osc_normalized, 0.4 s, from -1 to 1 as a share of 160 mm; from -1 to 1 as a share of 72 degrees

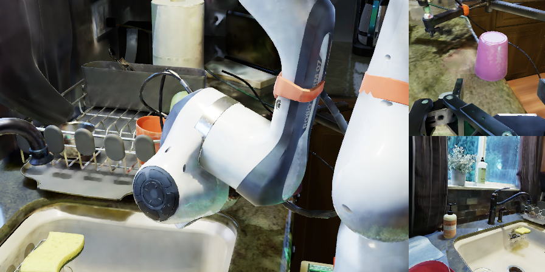R 279 199 93, 91 -21 -35, -23 -97 -1, 88. Camera -595 68 545, 89 23 -40, 25 -97 0

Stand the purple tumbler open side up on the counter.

[0.093, -0.053, -0.076, -0.012, -0.036, 0.015, -1.00]
